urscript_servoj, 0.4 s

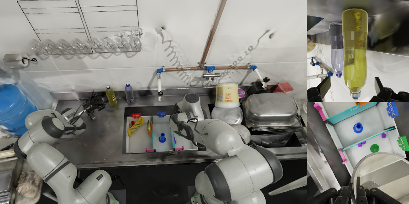R joints -21 -16 36 -153 8 141 -61, 406 -222 171, 5 -6 -100, 92 -38 7, 8. L joints 47 51 -27 -105 -90 112 -27, 699 338 140, 64 -76 0, 76 64 -1, 86. Camera -122 16 1250, 56 -3 -83, -5 -100 0
servoj([-0.3598, -0.2770, 0.6197, -2.6674, 0.1455, 2.4625, -1.0649]) # right
rq_move(231) # right
servoj([0.8250, 0.8865, -0.4667, -1.8299, -1.5647, 1.9568, -0.4716]) # left
rq_move(7) # left

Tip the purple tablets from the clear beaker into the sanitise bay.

servoj([-0.2248, -0.3075, 0.3405, -2.7394, 0.5720, 2.5834, -1.5122]) # right
rq_move(255) # right
